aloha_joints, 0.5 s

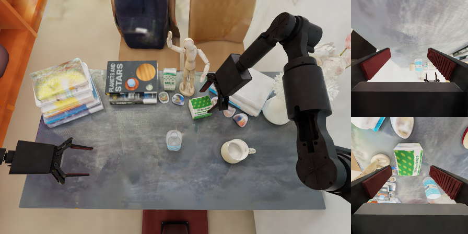R joints -32 94 139 -43 -6 97 72, 598 -126 105, -10 34 -93, -97 -26 1, 85. L joints 71 92 -118 -93 -57 104 -105, 373 309 76, 0 -74 -67, 100 0 0, 85. Camera 303 1 764, 33 -1 -94, -1 -100 1
[1.241, 1.600, -2.065, -1.618, -0.987, 1.809, -1.825, 0.99, -0.557, 1.640, 2.426, -0.748, -0.097, 1.697, 1.257, 1.00]

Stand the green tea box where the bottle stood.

[1.241, 1.600, -2.065, -1.618, -0.987, 1.809, -1.825, 1.00, -0.558, 1.634, 2.432, -0.677, -0.095, 1.619, 1.273, 1.00]
